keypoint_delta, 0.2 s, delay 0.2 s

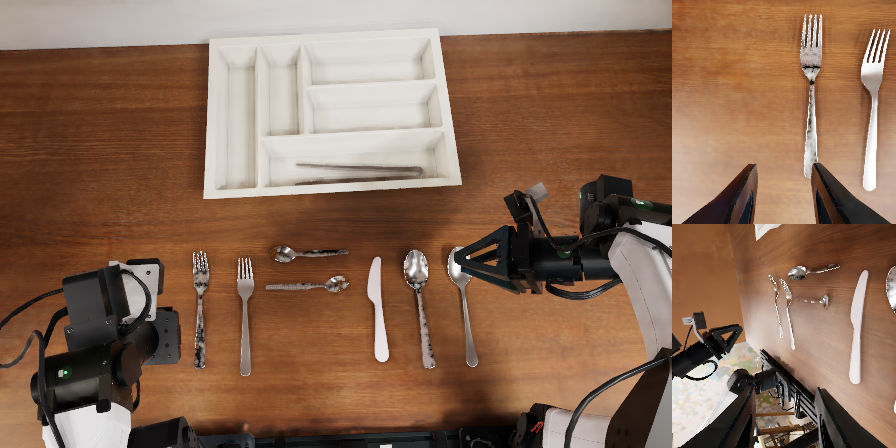R 175 719 227, -89 45 10, 45 89 -6, 35. L -252 771 154, -4 92 39, 100 2 6, 32. Camera 898, 0 93 37, 100 0 0

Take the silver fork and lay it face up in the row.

R500500500498496500502504500 L500492500506496508497496508
